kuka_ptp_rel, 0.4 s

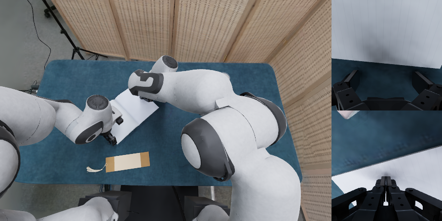R joints 17 42 14 -104 30 151 19, 573 120 26, -3 42 -91, -90 -40 -16, 1. L joints 21 13 -15 -156 40 155 -40, 339 284 10, -15 20 -97, -61 -79 -6, 77. Camera 156 -15 858, 38 0 -92, 7 -100 2

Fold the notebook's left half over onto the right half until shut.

R: GRIP(0.0)
L: PTP_REL {A1 -0.10, A2 0.11, A3 -0.20, A4 0.27, A5 -0.22, A6 -0.19, A7 -0.05}
L: GRIP(77.0)
